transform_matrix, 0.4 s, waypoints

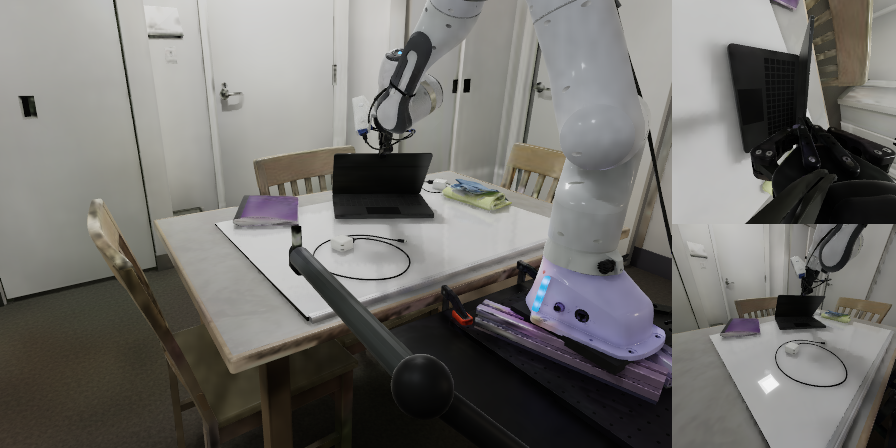R 698 -74 189, 49 -24 -84, 75 -38 54, 6. Camera -405 734 494, 80 -47 -37, -50 -86 0
matrix: 0.450 0.749 0.485 0.698 0.893 -0.380 -0.242 -0.074 0.003 0.542 -0.840 0.189; gripper: 0.006

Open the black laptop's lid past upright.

matrix: 0.329 0.786 0.523 0.690 0.944 -0.271 -0.186 -0.096 -0.004 0.555 -0.832 0.212; gripper: 0.000
